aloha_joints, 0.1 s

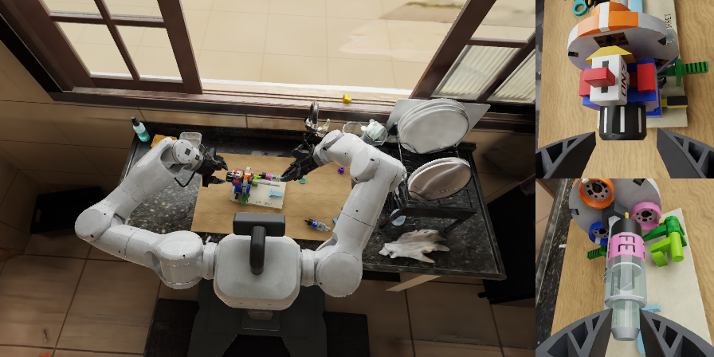R joints 29 -69 -77 -81 115 -5 67, 398 -71 128, -26 76 -60, 87 -9 -49, 19. L joints 32 -18 -34 -114 -20 23 -68, 389 167 153, 17 -51 -85, -96 12 -26, 54. Camera -178 -25 1209, 47 2 -88, 6 -100 1
[0.560, -0.312, -0.602, -1.991, -0.350, 0.409, -1.186, 0.60, 0.512, -1.197, -1.344, -1.422, 2.003, -0.080, 1.171, 0.21]

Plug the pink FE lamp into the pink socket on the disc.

[0.560, -0.312, -0.602, -1.991, -0.350, 0.409, -1.186, 0.60, 0.456, -1.213, -1.332, -1.378, 2.007, -0.090, 1.169, 0.00]
